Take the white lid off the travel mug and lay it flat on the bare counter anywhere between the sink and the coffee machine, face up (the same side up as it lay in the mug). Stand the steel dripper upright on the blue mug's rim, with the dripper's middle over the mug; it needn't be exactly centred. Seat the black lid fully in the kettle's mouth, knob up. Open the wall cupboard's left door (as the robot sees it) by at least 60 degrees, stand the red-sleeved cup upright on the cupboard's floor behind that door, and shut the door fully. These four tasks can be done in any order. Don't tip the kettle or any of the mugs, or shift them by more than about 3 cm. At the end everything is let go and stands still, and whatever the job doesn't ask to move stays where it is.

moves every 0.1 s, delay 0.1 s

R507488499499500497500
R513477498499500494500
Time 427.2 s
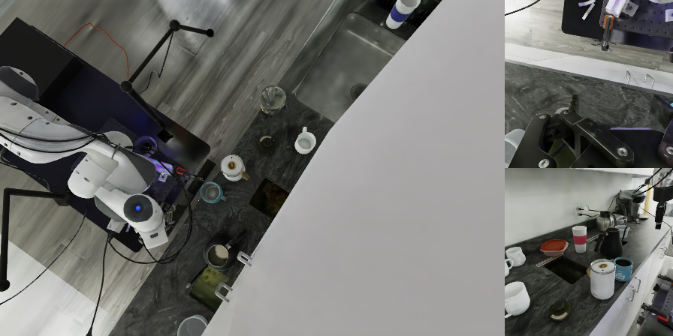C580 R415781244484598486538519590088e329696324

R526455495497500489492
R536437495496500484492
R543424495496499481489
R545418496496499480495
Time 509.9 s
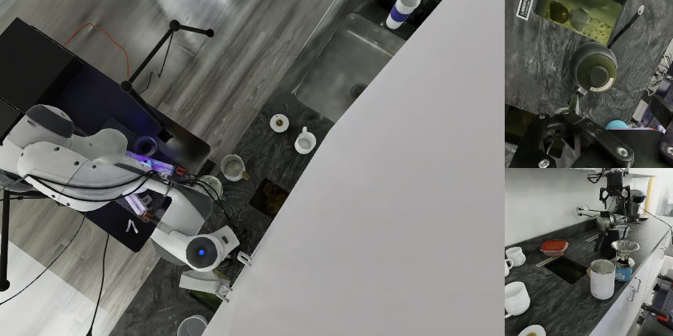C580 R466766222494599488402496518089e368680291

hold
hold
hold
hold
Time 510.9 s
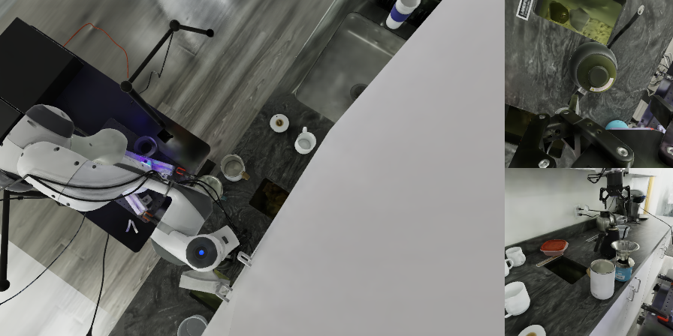C580 R466766222494599488402496518089e368680291

done
